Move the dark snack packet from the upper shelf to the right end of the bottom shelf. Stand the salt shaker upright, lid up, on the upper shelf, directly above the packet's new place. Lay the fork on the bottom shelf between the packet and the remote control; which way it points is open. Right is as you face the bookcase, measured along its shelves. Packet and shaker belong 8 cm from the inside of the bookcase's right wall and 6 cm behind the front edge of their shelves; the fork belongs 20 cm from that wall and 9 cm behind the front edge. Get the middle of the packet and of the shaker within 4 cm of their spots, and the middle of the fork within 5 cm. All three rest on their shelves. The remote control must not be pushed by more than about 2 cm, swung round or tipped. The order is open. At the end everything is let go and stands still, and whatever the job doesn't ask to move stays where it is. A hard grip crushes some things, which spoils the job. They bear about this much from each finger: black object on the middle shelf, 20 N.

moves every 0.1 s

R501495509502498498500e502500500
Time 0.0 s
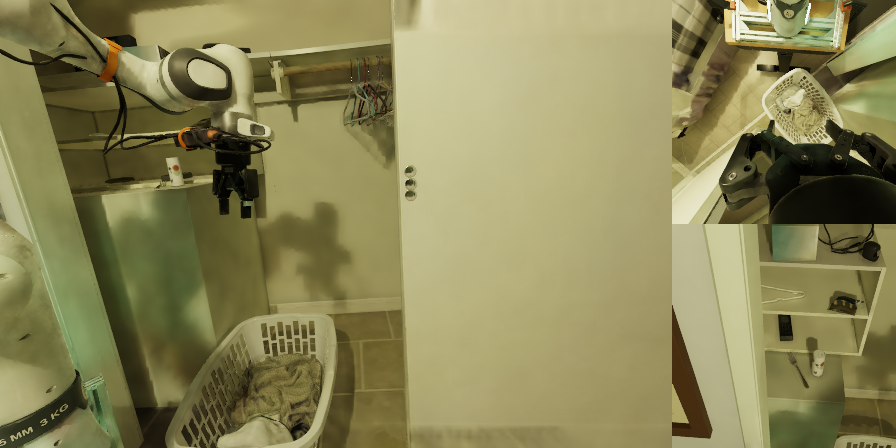C513 R441533410489599491425498566088e370449328

R503482535506494494500e507499502
R501461574514487488500e514498505
R492434615522480483500e521496510
R491444595517484487500e519497510
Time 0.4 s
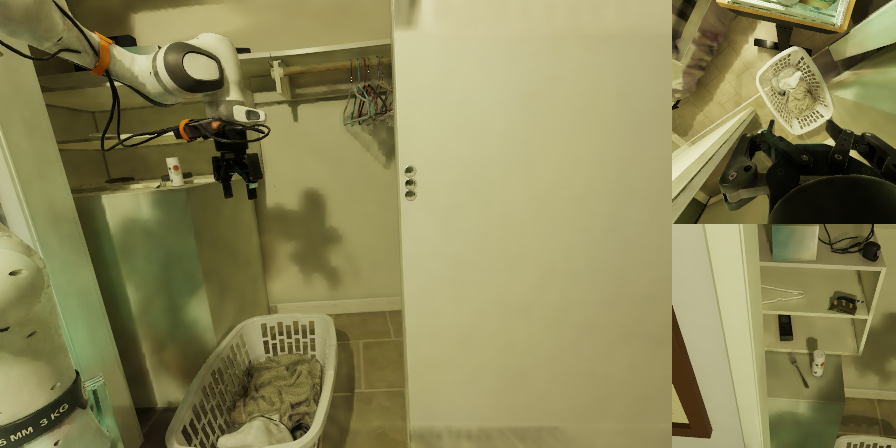C513 R440522430501600505417498555088e372449328

R476426614521481486500e522496517
R456406634528477484500e525496524
R463423607523482488500e520496521
R436405615527479488500e520497526
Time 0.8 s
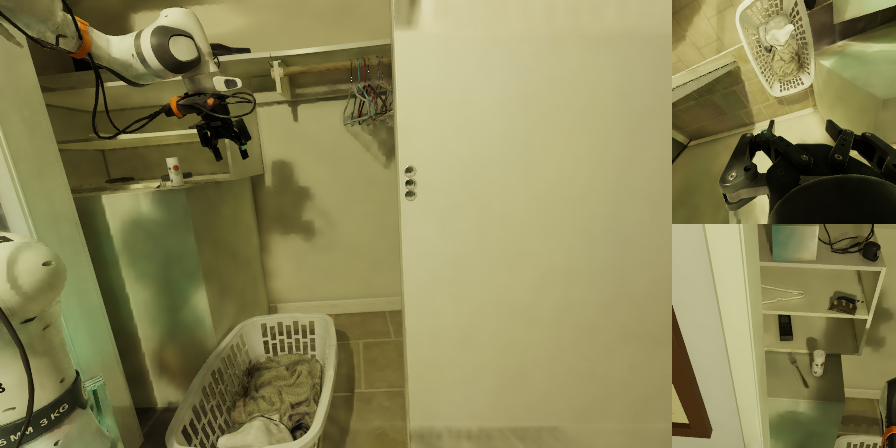C513 R427498464511594533406498535088e377448331

R458434577518486492500e514498522
R431411589524482492500e514498527
R452435563517488494500e510498522
R425414571523484494500e509499526
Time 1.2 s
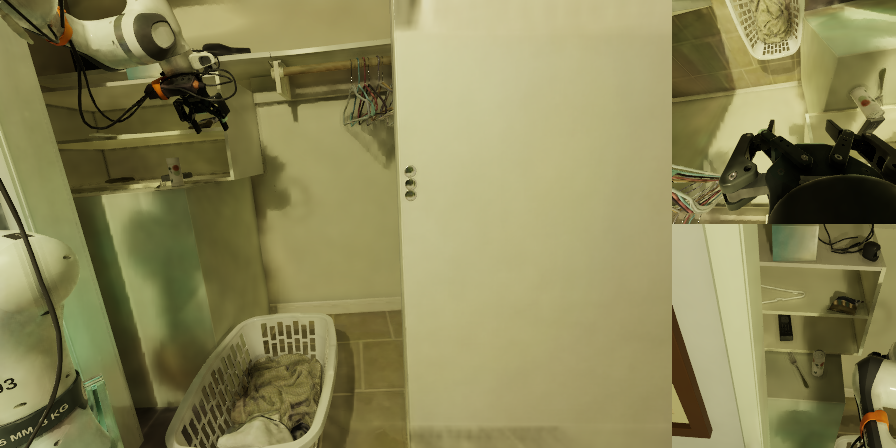C513 R407476487509583555402499518088e380447336

R410403568526482496500e507499527
R429424551521486497500e505500523
R433430540518488498500e503500522
R455448529513492499500e502500519
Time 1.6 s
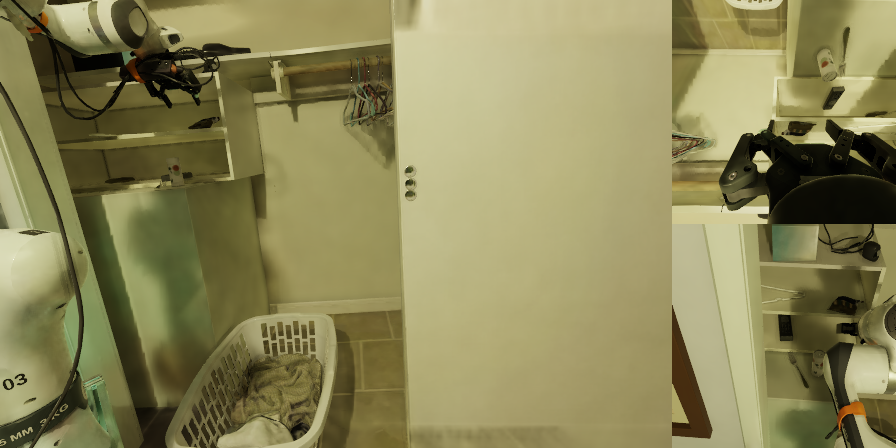C513 R383453500501569572400500501088e381447340

R472464522509496499500e502500516
R487480515505498499500
R498489511
R502493509
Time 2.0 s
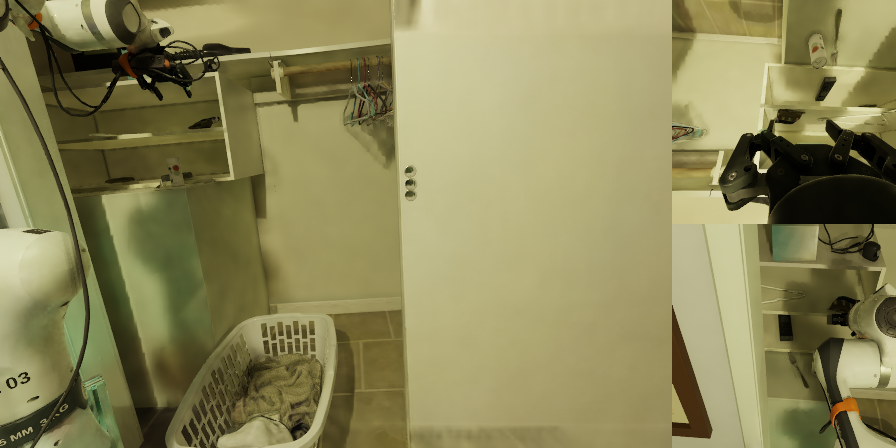C513 R377448503498565576400500498088e381447342

R502493507
R501493507
R500494505
R500496504
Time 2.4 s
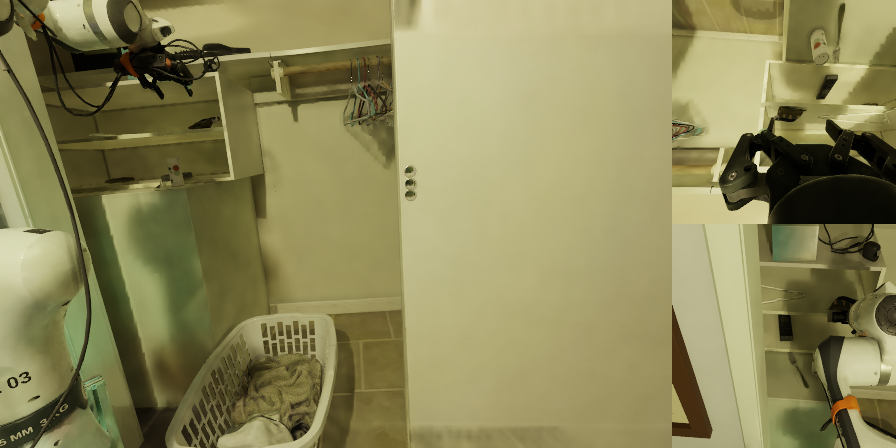C513 R378447504499565576400501498088e381447343

R500498502
hold
hold
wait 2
R501505509500501500500
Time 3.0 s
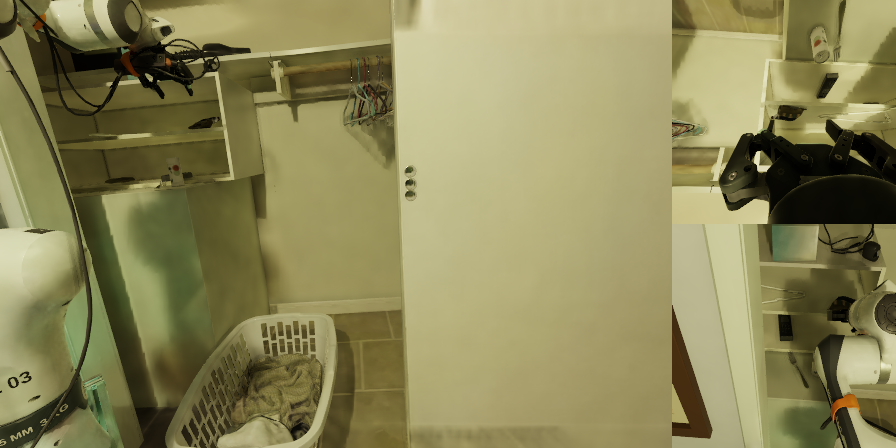C513 R378446505499564577400500499088e381447344

R502510519501502500500
R503516532502503500500
R503520541502503500500
R502517536
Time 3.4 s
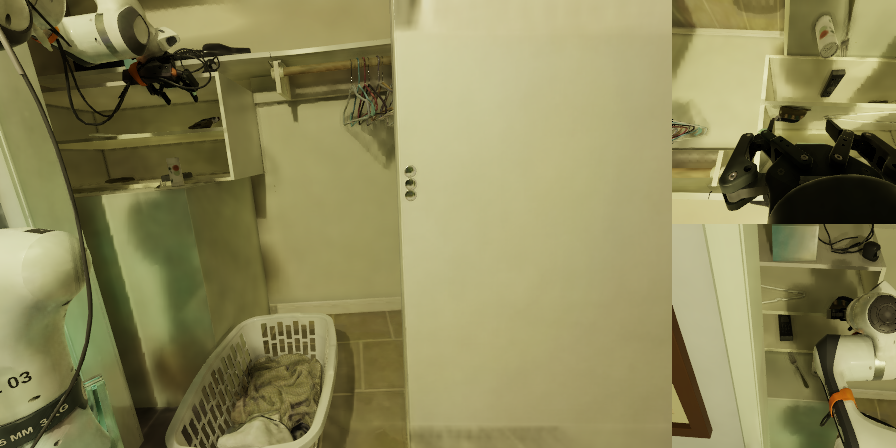C513 R379451513501563578400501501088e381448349

R502516538501503500500
R503515539502503500500
R502510531502503501500
R501510528
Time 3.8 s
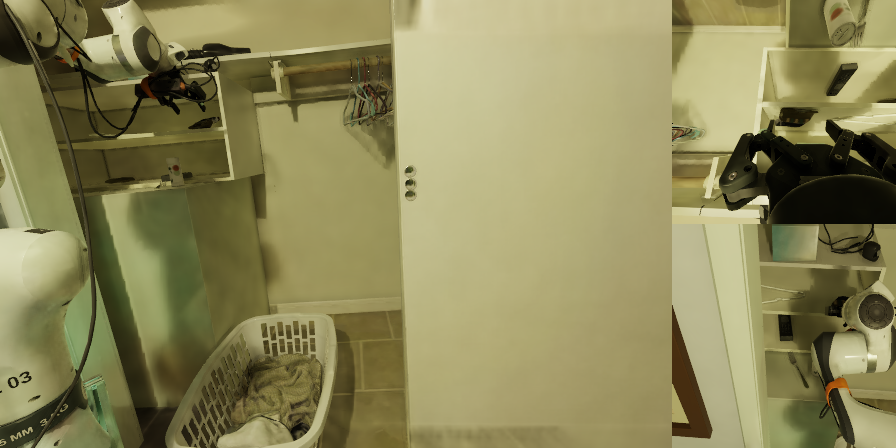C513 R379456523503562578400500504088e381449358

R502509525
R502509522
R502510521
R502511519
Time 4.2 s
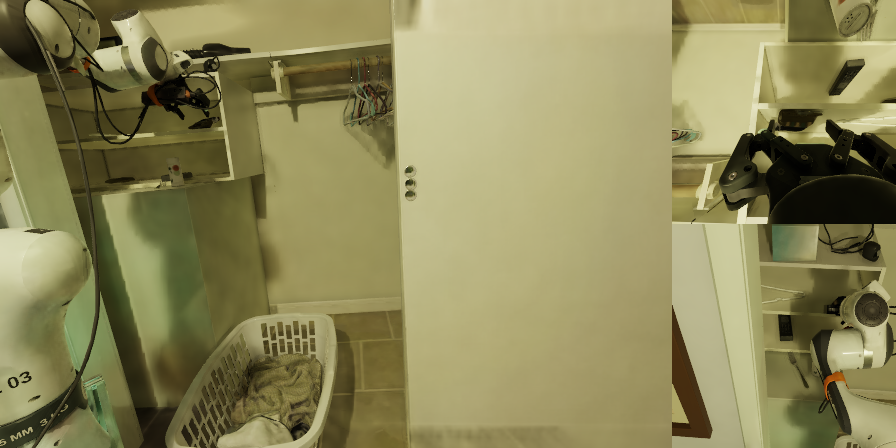C513 R379460529503562578400500504088e381451364

R503512518
R501511517
R500509517
R496505514
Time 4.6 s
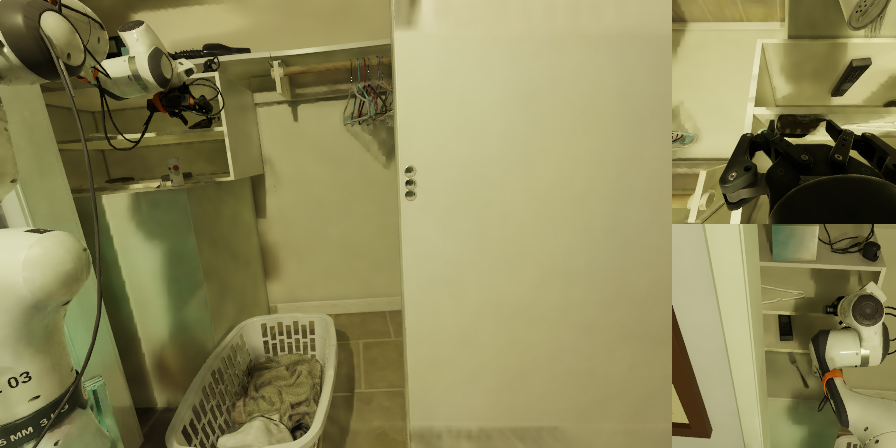C513 R379464534504562578400500504088e381452368

R492501512
R484498509
R479497507
R476498505
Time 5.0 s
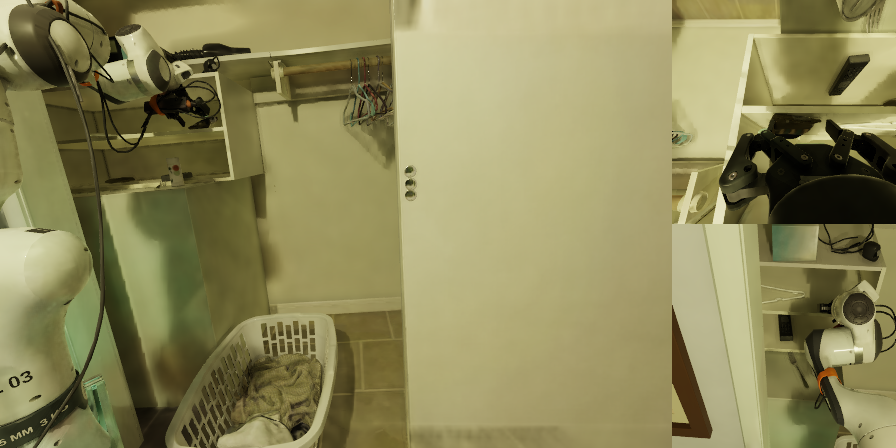C513 R374464536504561579400500504088e380453371

R475499504
R475500503
R476500502
R478500502
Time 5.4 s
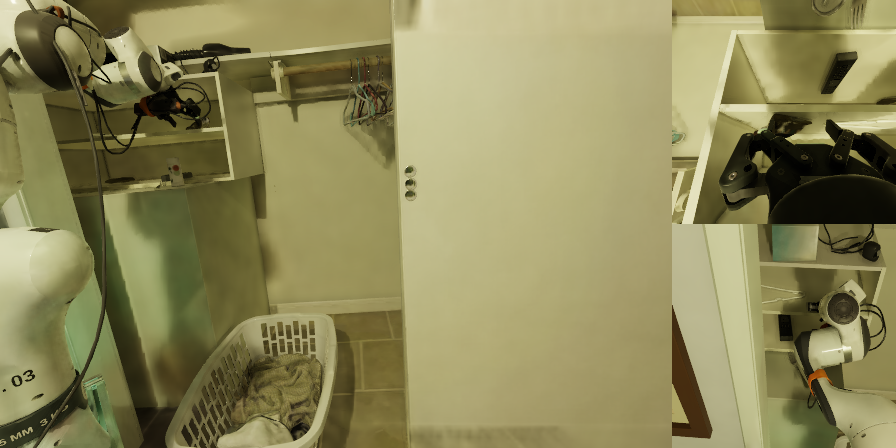C513 R365464538503560580400500504088e379454372

R480501501
R489501500
R496501499497502500500
R504493495497502500500
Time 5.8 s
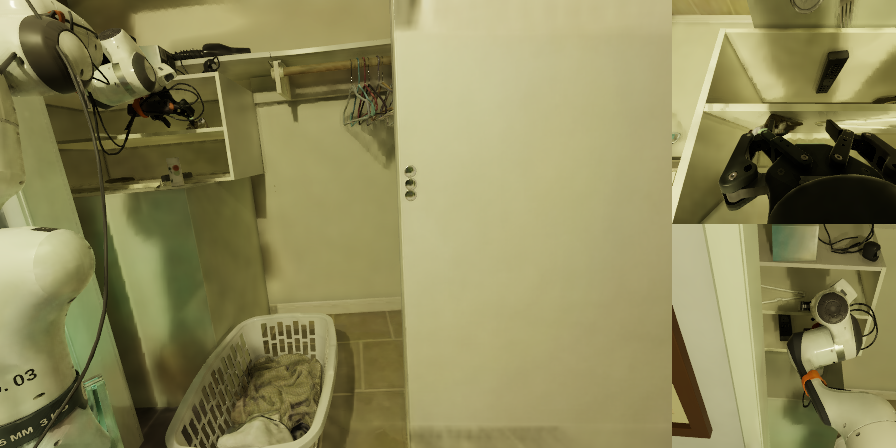C513 R360464538503560580400500504088e378454374

R508485491497502500500
R511478488498498500500
R514476486498495500500
R517482486497490499500
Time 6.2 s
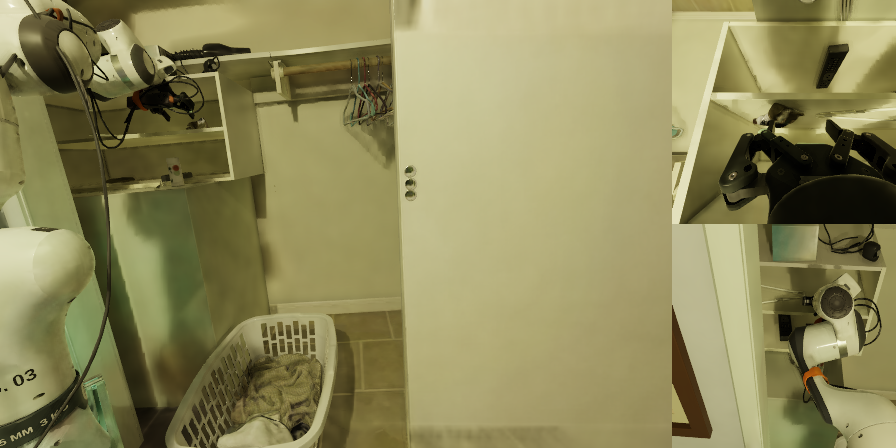C513 R362457537502559581400499503088e378454373

R519488486496486499500
R518493487496483499500
R516495488497482499500
R514496489497481499500
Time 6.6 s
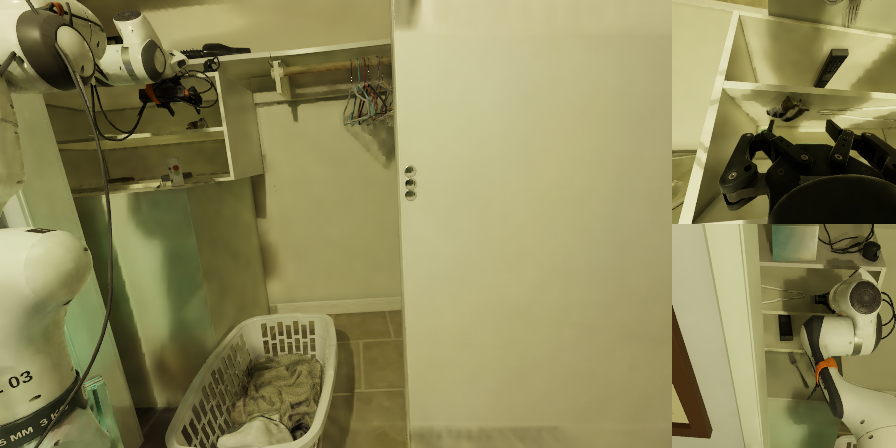C513 R368454537491560580401500489088e380454373

R512496488497482499500
R508496489497485499500
R506496490498486500500
R504496491498487500500
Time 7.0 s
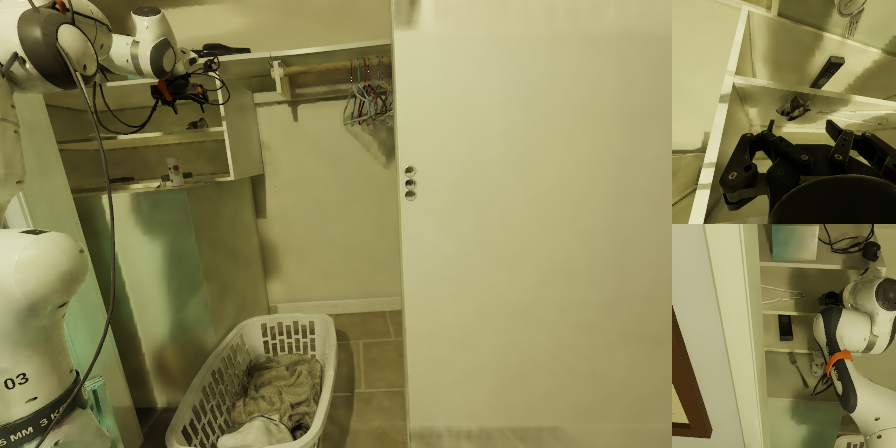C513 R371453535482561577403500477088e382454373

R505496492499486500500
R504497493499488500500
R505497495499489500500
R504497495499489500500
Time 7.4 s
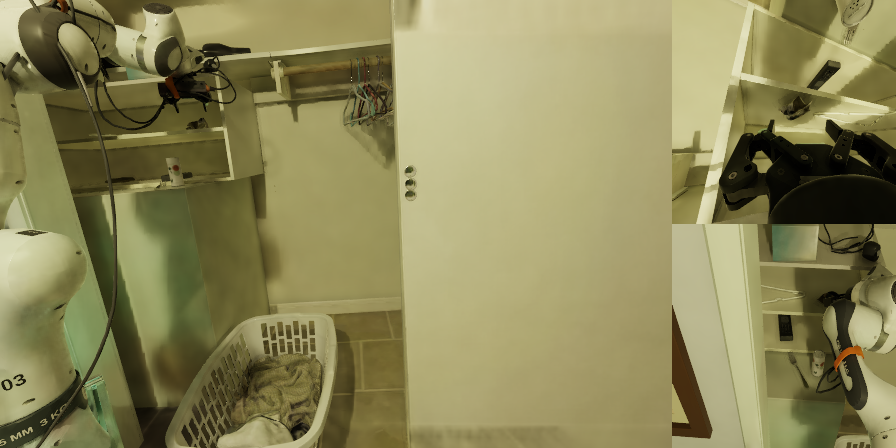C513 R373453534476561576405501469088e383454373

R502497496499490501500
R501498497499492501500
R499498497499494501500
R497498497499495501500
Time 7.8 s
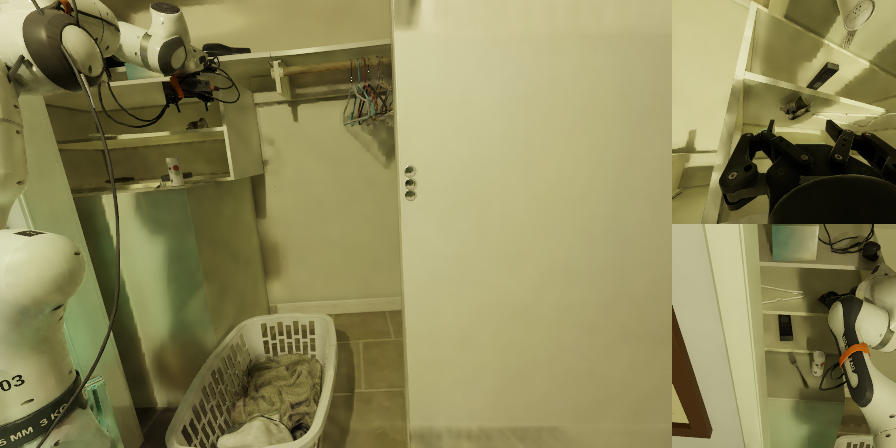C513 R374453534473561574406501465088e384454374

R497498497499496501500
R498498496499496501500
R500499497499497501500
R501499498
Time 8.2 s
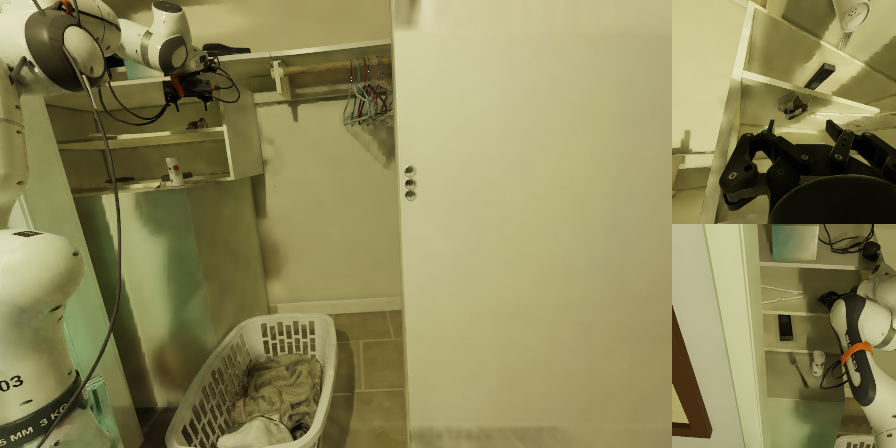C513 R374452533470561573407500462088e384455374

hold
hold
hold
hold
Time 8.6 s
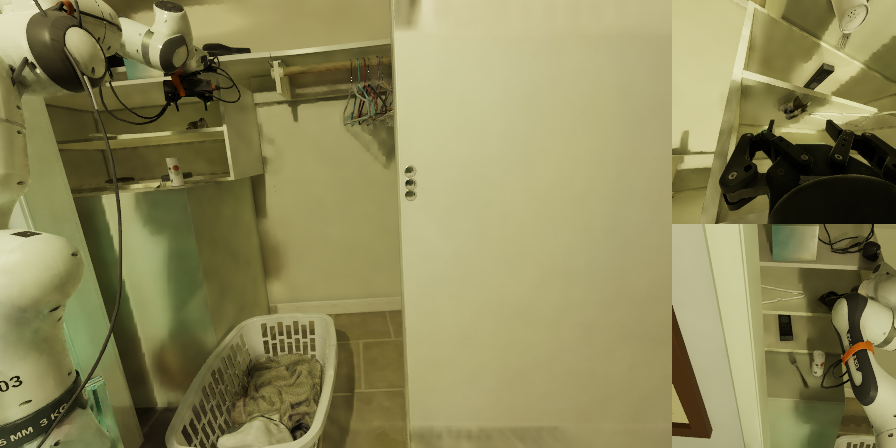C513 R374452533469562573408500462088e384455374

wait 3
R498505507501503500500
R496511514502505500500
R494516521503508501500
R493519526504509501500
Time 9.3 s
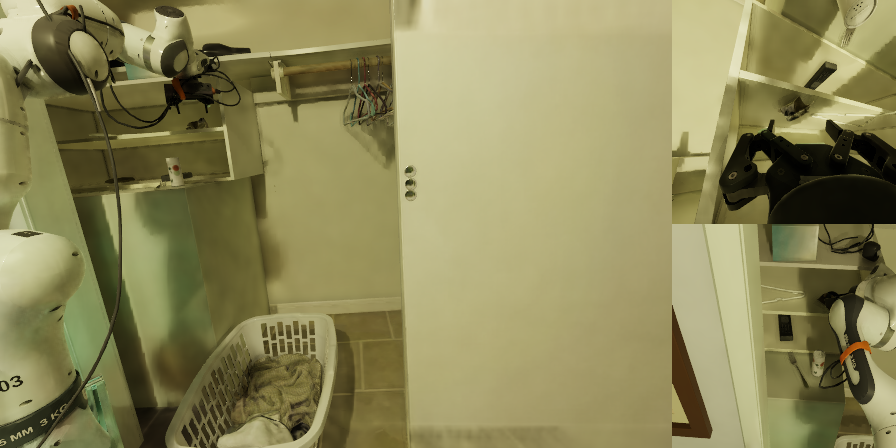C513 R373454536470561574407499463088e384456376

R494516519503508500500
R494514516502506500500
R496512513502506499500
R498507510502505499500
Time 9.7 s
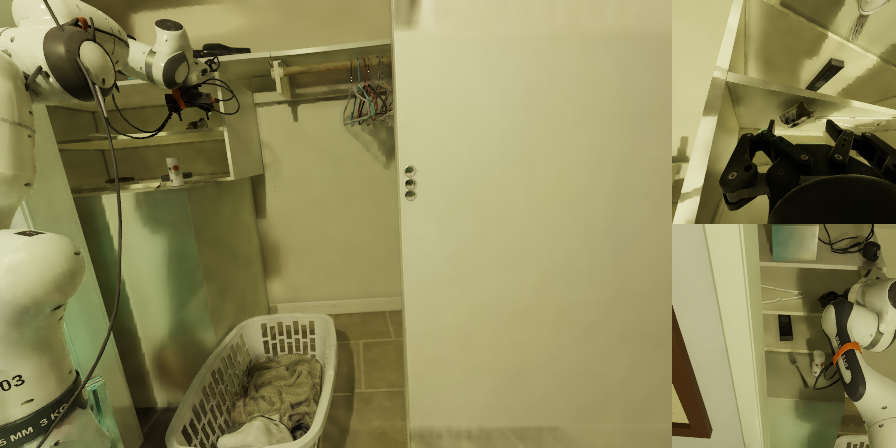C513 R371459541473560575406499466088e384457379

R498508510502504499500
R498507510502504500500
R498507510502504500500
R497506509502504499500
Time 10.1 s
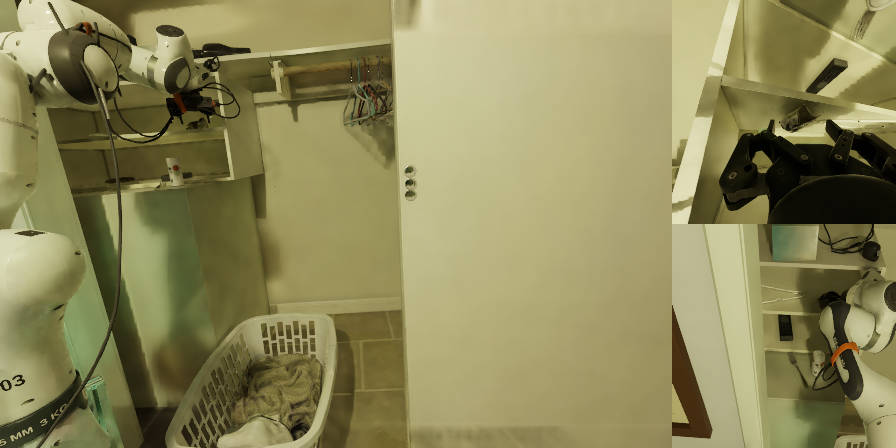C513 R371462543473560575406499467088e384458381

R496505509502503499500
R496504510502503499500
R497504510502503500500
R498503510502504499500
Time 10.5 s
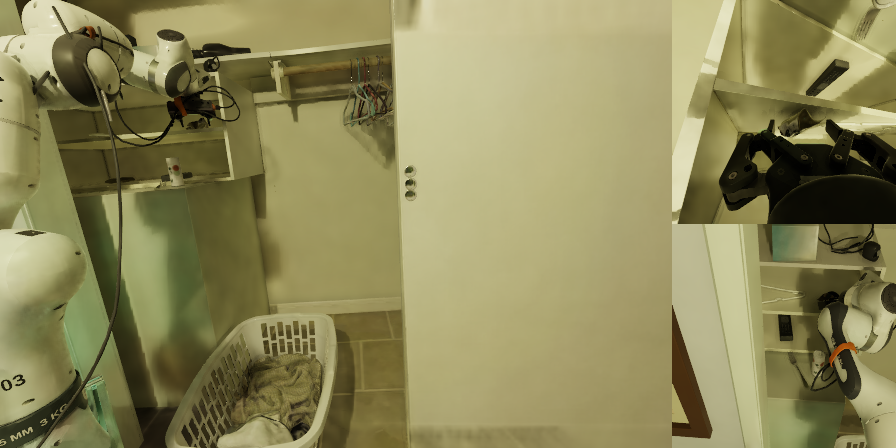C513 R370464545473560575406499467088e383459382

R498501508502504499500
R498498507502503499500
R498497506503503500500
R499496505503503500500
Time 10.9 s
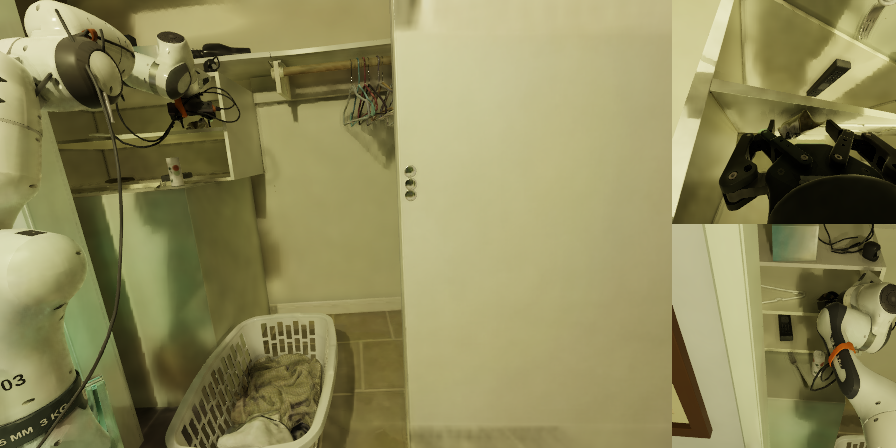C513 R370465546473560576405499467088e383459383

R499497504502503500500
R499499503501503499500
hold
hold
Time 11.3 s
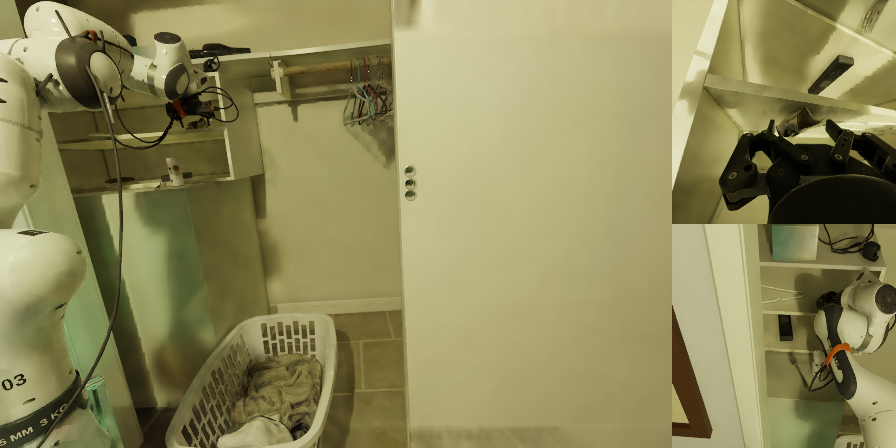C513 R369464547475559577405500470088e383459383

hold
R503501500
R502501499
hold
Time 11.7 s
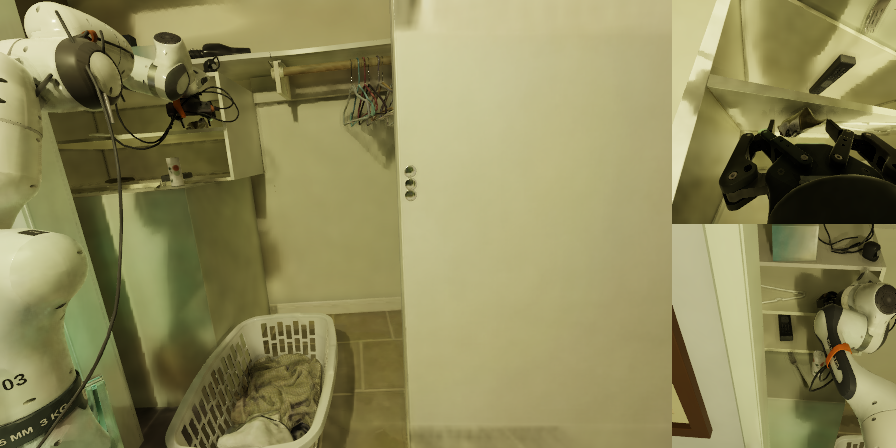C513 R370464547476559577405500470088e383459383

hold
hold
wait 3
R500500499500500500463
R500500499500500500463
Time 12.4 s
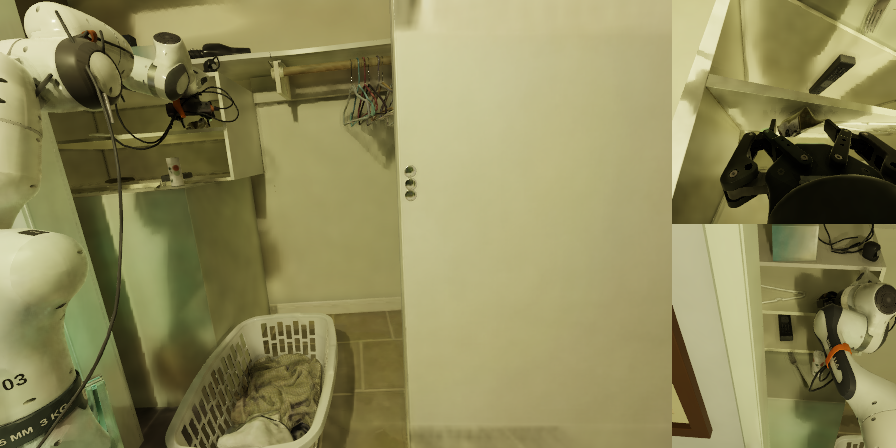C513 R370464547476559577405500470079e383459383

R500500499500500500467
R500500499500500500477
R500500499500500500487
hold
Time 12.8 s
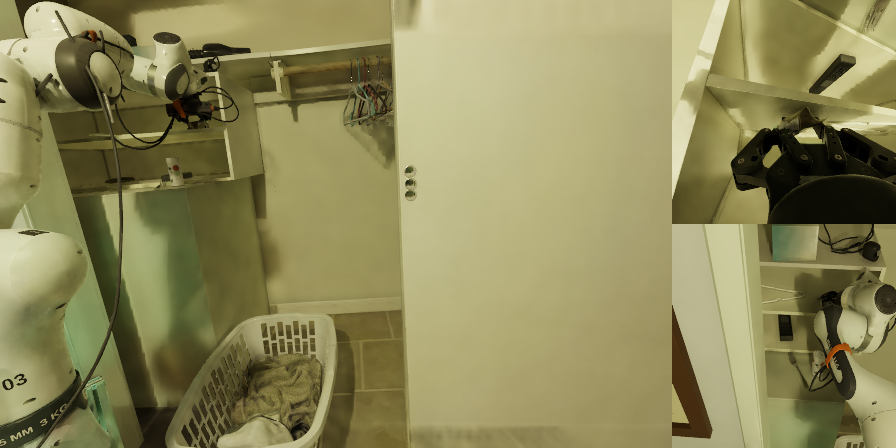C513 R370464547476559577405500470051e383459383

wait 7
R500496496
R500490493
R500487492
R500485490
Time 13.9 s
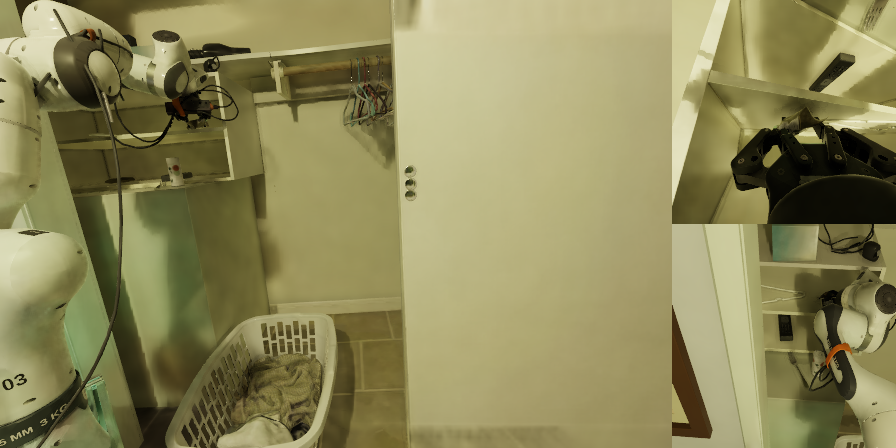C513 R370462546476558578405501470051e383459382

R500489492
R500494493
R500498495
R500500495
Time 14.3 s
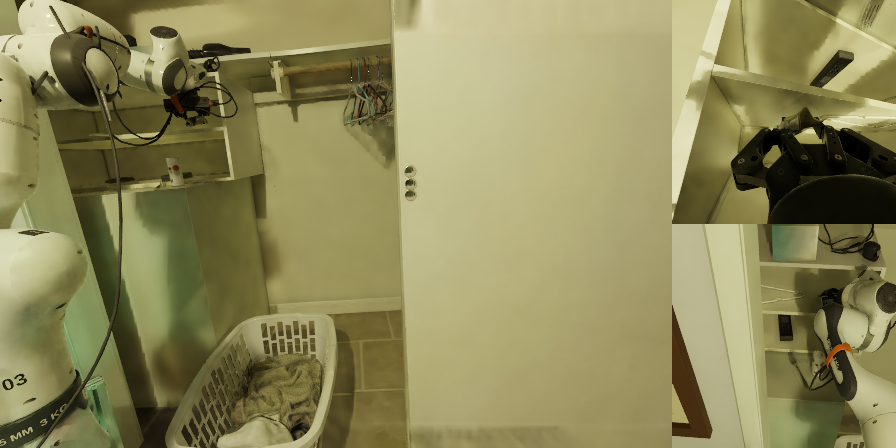C513 R369460546476557578404501470051e383458381

R500500496
R500500496
R500499496
R500498497
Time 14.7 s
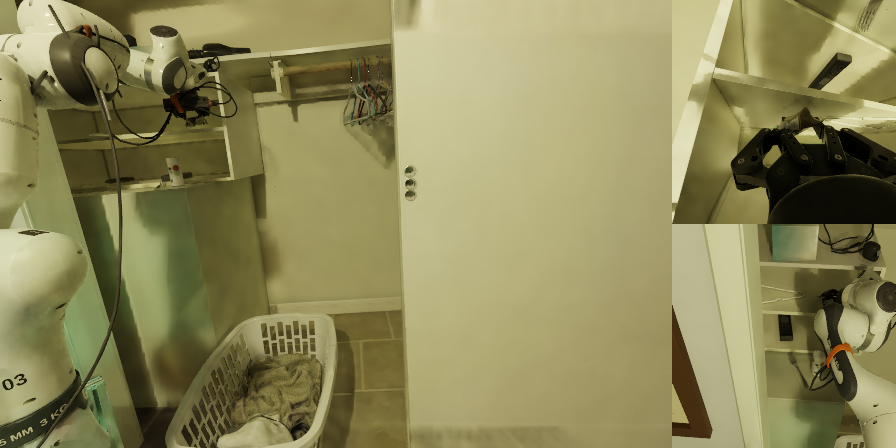C513 R369460545476559577405500470051e383458381

R500498499
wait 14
R502500491
R504499480
R507499465500501500500
